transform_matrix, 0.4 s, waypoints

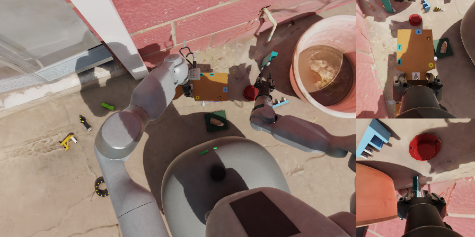R 451 -399 94, 69 -52 -50, 59 81 -2, 28. L 492 -27 113, -9 -24 -97, -95 32 0, 72. Camera 312 99 1142, 5 -2 -100, -32 -95 0
right matrix: -0.421 0.586 0.693 0.451 0.278 0.810 -0.516 -0.399 -0.863 -0.024 -0.504 0.094; gripper: 0.028
left matrix: -0.311 -0.946 -0.087 0.492 -0.914 0.323 -0.245 -0.027 0.260 0.004 -0.966 0.113; gripper: 0.072

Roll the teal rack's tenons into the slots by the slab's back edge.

right matrix: -0.421 0.586 0.693 0.450 0.279 0.810 -0.516 -0.398 -0.863 -0.024 -0.504 0.094; gripper: 0.027
left matrix: -0.321 -0.944 -0.082 0.493 -0.911 0.331 -0.245 -0.029 0.259 -0.004 -0.966 0.113; gripper: 0.086
